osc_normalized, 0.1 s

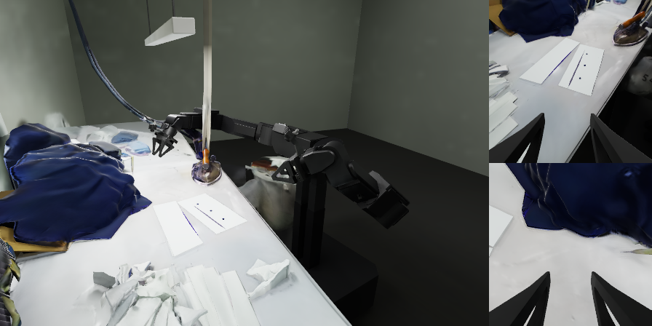R 681 -304 157, 61 21 -76, 33 -94 1, 43. L 522 365 251, 38 -77 -51, -90 -44 0, 50. Base. Camera 1053 997 585, -51 -79 -34, -84 54 0

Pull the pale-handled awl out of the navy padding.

[0.028, -0.078, 0.033, 0.009, -0.051, -0.013, 0.11, 0.000, 0.000, 0.000, 0.000, 0.000, 0.000, -0.01, 0.000, 0.000, 0.000]
